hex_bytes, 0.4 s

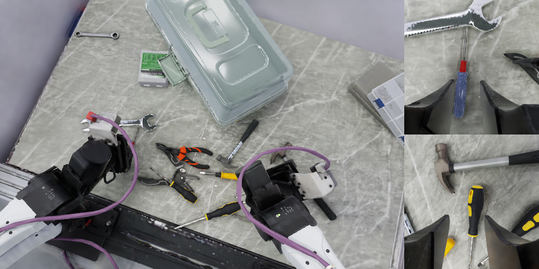R 202 680 30, 53 72 44, 51 14 -85, 43. L -201 707 112, 26 71 66, 97 -17 -19, 32. Camera 763, 1 98 21, 100 -1 0

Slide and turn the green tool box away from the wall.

9D36EF86EB657667B05C894B89C93C6CD8C7503939
